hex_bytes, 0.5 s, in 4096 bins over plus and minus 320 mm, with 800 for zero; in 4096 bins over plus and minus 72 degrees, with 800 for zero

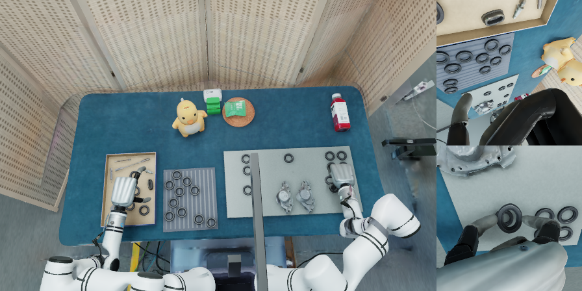R 472 1254 330, 8 100 -1, 5 1 100, 37, tips 23 97 117, 18 128 142, -2 80 88, -16 86 79, -35 85 78. L -280 1164 290, 60 68 43, -16 -42 89, 102, tips -9 63 143, -4 154 153, 10 74 84, 22 85 73, 39 88 65. Camera 1342, 0 93 36, 100 0 0

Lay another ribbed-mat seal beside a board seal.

61F7E297B8087E3901AE5800800800800800800800800800800800800800800800800800800800800800000800800800800800800800800800800800800800800800
